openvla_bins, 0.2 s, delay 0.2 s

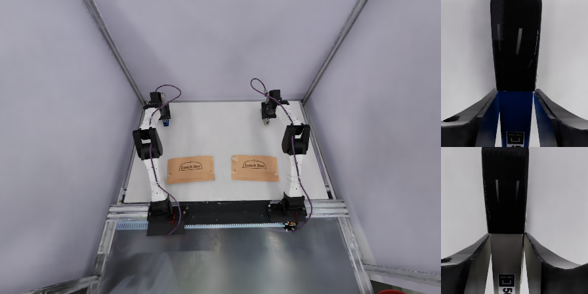R 300 -201 1149, -4 -9 100, 100 -5 4, 36. L -361 -194 1139, -9 -14 99, 99 -13 8, 36. Camera 951, 0 -49 -87

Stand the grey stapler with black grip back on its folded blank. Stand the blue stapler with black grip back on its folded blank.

124 143 121 127 125 123 0 136 140 120 128 132 135 0
